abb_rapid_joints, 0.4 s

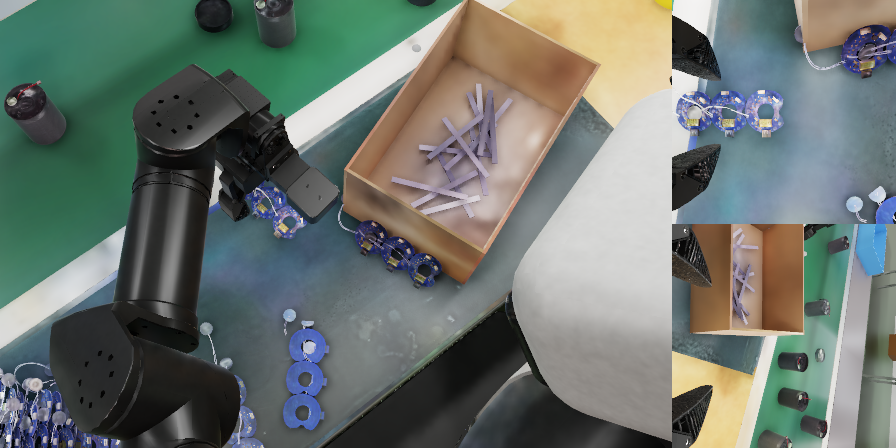R joints 33 -7 -60 -139 -2 43 78, 261 -446 222, 75 31 -58, 37 -93 -2, 92. L joints -58 11 -65 -52 -48 -41 -76, 482 30 29, 0 -1 -100, -16 99 -1, 64. Camera 130 169 958, 26 -20 -95, -60 -80 0
T_ROB_R: MoveAbsJ [32.5,-6.9,-60.5,-138.7,-2.4,42.8,78.4], vmax, fine, tool0;
T_ROB_R: g_MoveTo 92.4;
T_ROB_L: MoveAbsJ [-58.2,10.8,-65.5,-52.4,-48.1,-41.1,-76.1], vmax, fine, tool0;
T_ROB_L: g_MoveTo 64.4;

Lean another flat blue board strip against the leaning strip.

T_ROB_L: MoveAbsJ [-57.8,9.6,-66.7,-49.2,-50.1,-41.0,-72.7], vmax, fine, tool0;
T_ROB_L: g_MoveTo 63.6;
